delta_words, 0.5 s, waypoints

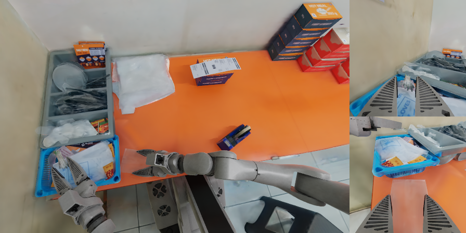R -103 758 86, -75 65 9, 11 0 99, 83. L -361 650 60, -68 21 70, 71 0 70, 48. Base. Camera 774, 8 92 38, 100 -9 0

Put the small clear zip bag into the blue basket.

R right 4 up 3 away 1 tipaway 0 close 4 L right 4 up 5 near 4 tipaway 0 open 1 B500500500
